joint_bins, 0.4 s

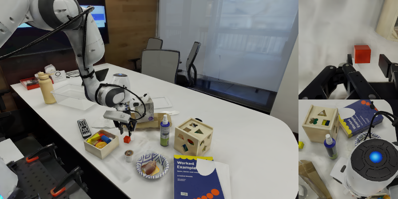R joints 2 50 0 -114 -2 165 -15, 569 32 64, 0 0 -100, -31 95 0, 48. Camera 39 -579 669, 69 57 -44, 63 -77 -1

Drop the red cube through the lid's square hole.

128 138 128 132 128 134 128 139
